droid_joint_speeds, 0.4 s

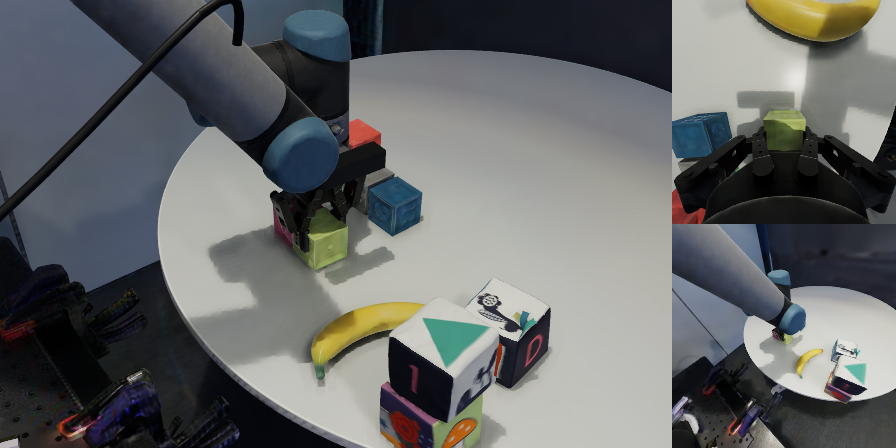R joints -191 -62 115 -143 -90 83, 550 29 43, -1 0 -100, -100 7 1, 45. Camera 40 -646 719, 49 62 -62, 78 -62 0

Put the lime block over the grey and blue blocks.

[0.00, -0.09, -0.02, 0.11, 0.00, 0.00, 0.94]
